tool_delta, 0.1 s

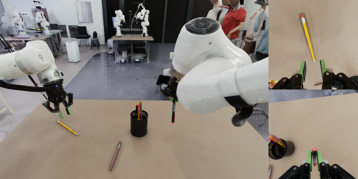R 167 321 538, 6 85 52, 99 -1 -10, 10. L -334 457 605, 25 94 -22, 64 0 77, 31. Camera 535, 0 47 89, 100 -1 0

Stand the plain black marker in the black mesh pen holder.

R506455479499521500490 L519492508497490495500
